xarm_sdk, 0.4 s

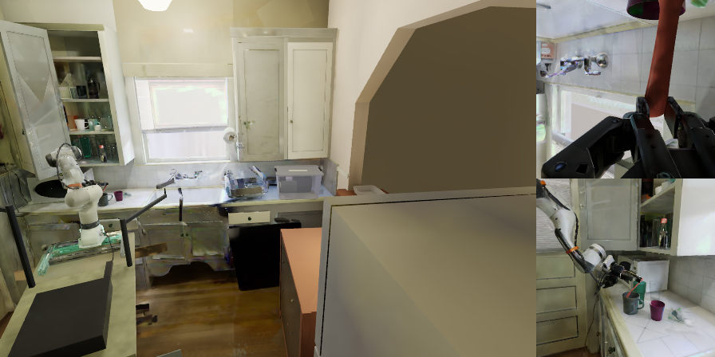R 645 -60 198, 49 -84 -25, 86 51 -3, 22. Camera -2258 -447 1061, 88 -37 -31, -39 -92 0
arm.set_servo_cartesian([644.5, -59.8, 198.2, -174.1, 75.5, 126.2])
arm.set_gripper_position(211)

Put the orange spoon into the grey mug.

arm.set_servo_cartesian([655.3, -53.0, 164.5, -180.6, 77.9, 120.5])
arm.set_gripper_position(2)
